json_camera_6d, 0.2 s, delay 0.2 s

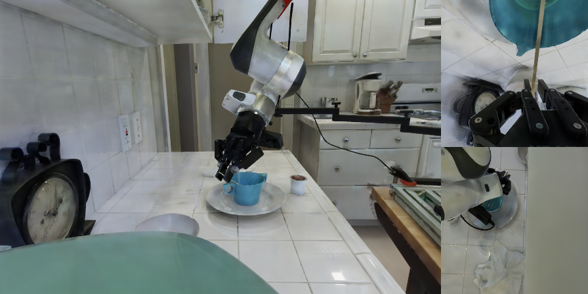R 9 66 582, -43 82 -37, 79 14 -60, 20. Camera 322, -3 -97 -25
{"arm": {"position": [0.009, 0.066, 0.582], "rotation": [0.442, 0.553, 0.706, 0.786, 0.141, -0.602], "gripper": 0.020}}

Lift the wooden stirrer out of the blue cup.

{"arm": {"position": [0.010, 0.064, 0.583], "rotation": [0.448, 0.555, 0.701, 0.784, 0.134, -0.607], "gripper": 0.000}}
